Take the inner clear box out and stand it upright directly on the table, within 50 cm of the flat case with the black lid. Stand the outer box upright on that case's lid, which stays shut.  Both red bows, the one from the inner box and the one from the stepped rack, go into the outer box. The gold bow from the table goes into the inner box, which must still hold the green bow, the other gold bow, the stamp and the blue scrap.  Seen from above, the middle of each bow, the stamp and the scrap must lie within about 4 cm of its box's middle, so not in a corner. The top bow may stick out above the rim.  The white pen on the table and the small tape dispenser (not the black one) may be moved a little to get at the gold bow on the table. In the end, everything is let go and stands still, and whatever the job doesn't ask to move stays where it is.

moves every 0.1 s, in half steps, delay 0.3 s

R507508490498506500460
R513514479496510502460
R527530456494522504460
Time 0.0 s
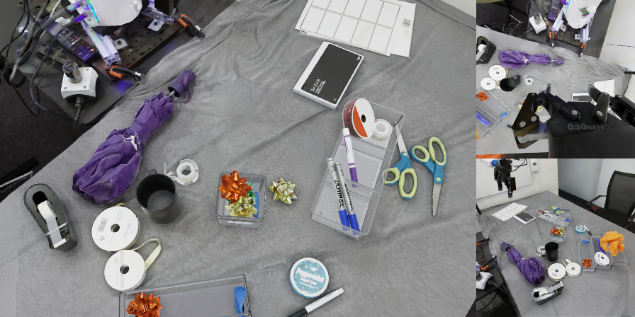C562 R476620393492596526548481586088e408527466

R540542437490530505460
R542542433490530505463
R546544427490534505473
R547546423490536507483
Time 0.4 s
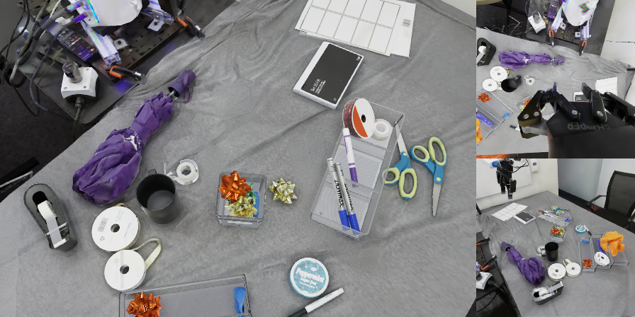C562 R478622391492597524553483583058e410527464

R547542425490536505494
R549544421490538505500
R551546419490538505500
R549542423490536505500
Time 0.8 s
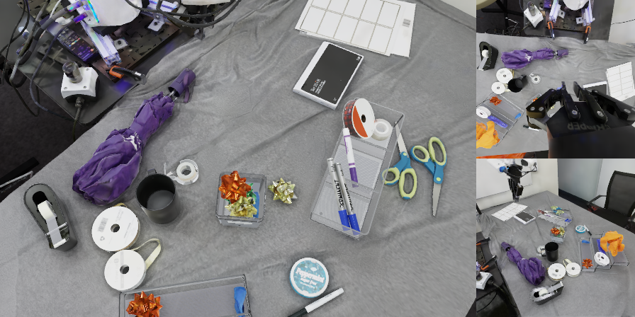C562 R483629382493598520565489575026e417528458

R551544423490538505500
R553546421490540505500
R551544425490538505500
R553546421490538505500
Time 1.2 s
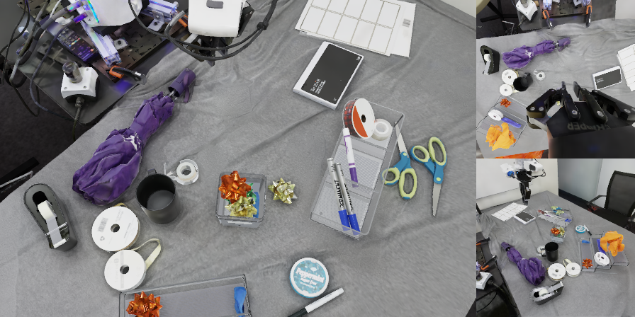C562 R489635372493598516577495563026e425530451

R553548419490538505500
R551544423490536503500
R551546419490536503500
R551548417490538503500
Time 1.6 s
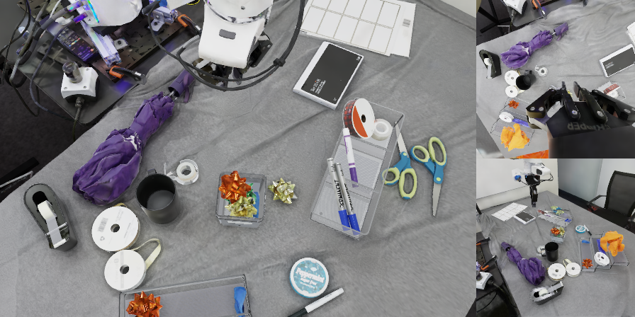C562 R495642362492599512588501548026e433533444

R547544421490536505500
R549548419490538505500
R553550417488540505500
R551546421488536505500
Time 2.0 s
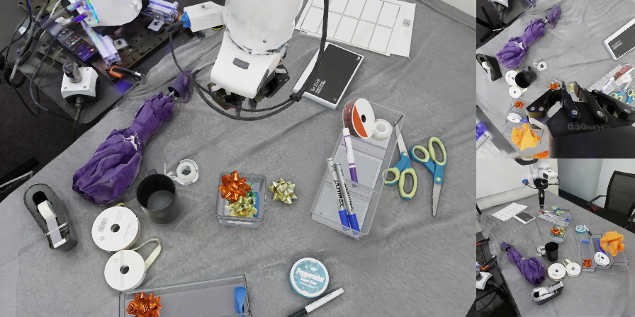C562 R502649352492599509594505533026e441539437

R549544425490534505500
R544538433490530503500
R540532441492526502500
R533524452492522502500
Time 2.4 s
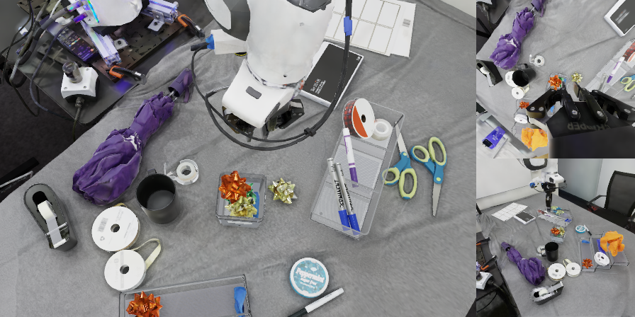C562 R507655343490599505598509515026e448546430

R530518460494518502500
R524514470496514502500
R520510475496512502500
R517510479498510502500
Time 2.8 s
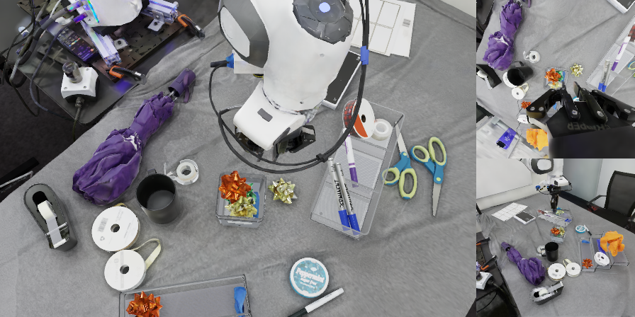C562 R512660335489599503599511503026e454552425

R513508481498510502500
R513508483498510502500
R511508485498512502500
R509506489500508502500
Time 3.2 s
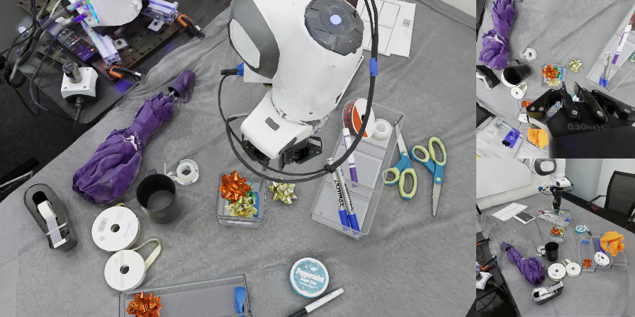C562 R514662332489599501599511498026e456556423

R506504494500506502500
R504500498
hold
hold
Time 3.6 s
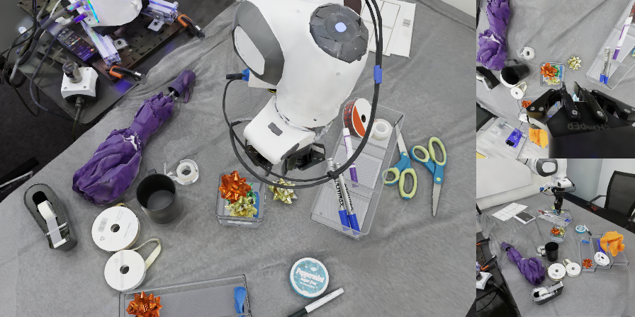C562 R516663329489599500599511495026e457558422

hold
hold
hold
hold
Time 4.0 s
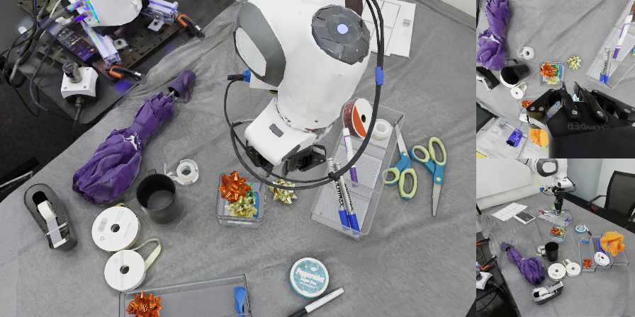C562 R516663329488599500599512494026e458558422

hold
hold
hold
hold
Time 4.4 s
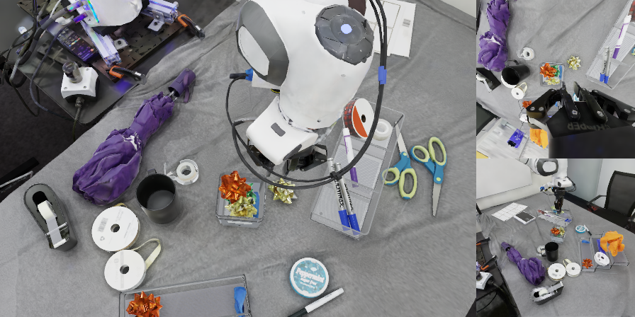C562 R516663329488599501599512493026e459559422

hold
R498514500
R496526500
R492556500
R490580501500496500500
R492572499
R492572497
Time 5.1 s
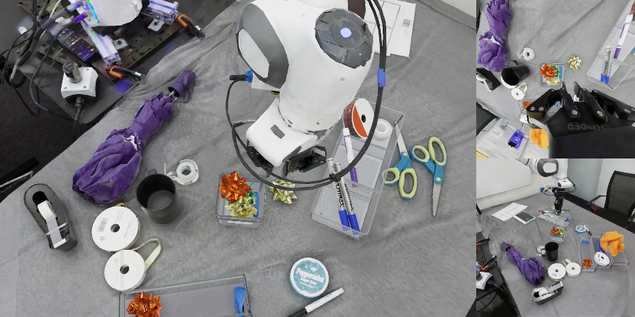C562 R516665330487599501599513493026e459560422

R492568497498496496500
R492566497498496494500
R490568499498496494500
R490558499500496496500
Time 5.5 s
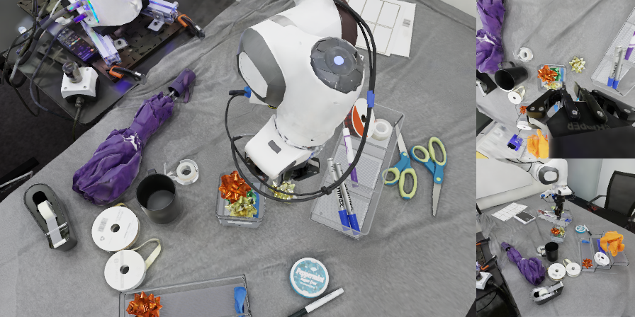C562 R515675330485599502599515493026e461564420

R492550499500496496500
R494538498500494494500
R496532498500494494500
R498520498500494494500
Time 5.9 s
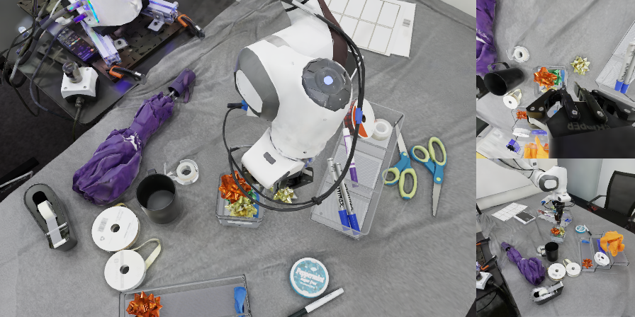C562 R513685330485599501599515493026e463567419

R500512500500496494500
R500506500500496494500
R502504500500496494500
R500504500500496494474
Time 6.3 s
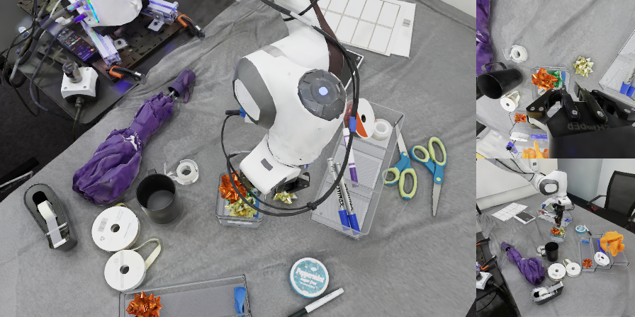C562 R513689330485599501599515493026e463569418

R500504500500496494474
R500504500500496494478
R498502504500496496488
R500498504
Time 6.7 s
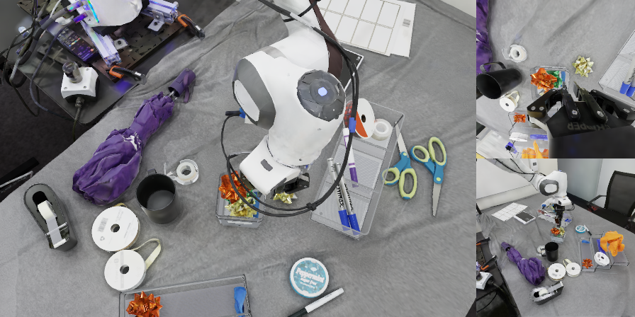C562 R513689329486599501599514493017e463569418

R498498506
R500498506
R500498506
R500498506
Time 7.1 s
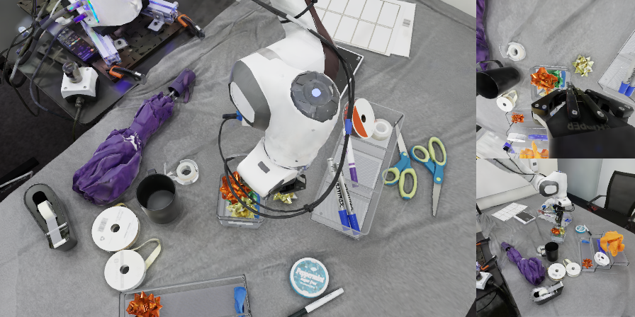C562 R513690329488599501599512495002e463569417

R498498504
hold
R498490502
R498480500
